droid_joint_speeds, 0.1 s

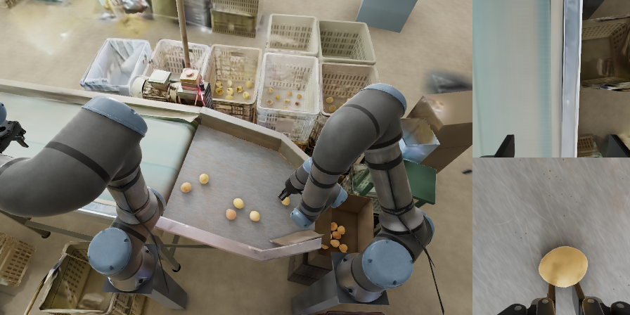R joints -46 -131 -142 16 98 177, 359 -166 358, 5 25 -97, -74 66 14, 20. L joints -19 -83 -108 -80 90 172, 267 749 749, 0 0 -100, -98 19 0, 88. Camera -189 32 1494, 55 1 -83, 4 -100 1

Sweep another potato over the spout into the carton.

[-0.04, -0.10, -0.14, 0.22, 0.00, -0.89, 0.77, 0.00, 0.00, 0.00, 0.00, 0.00, 0.00, 0.00]
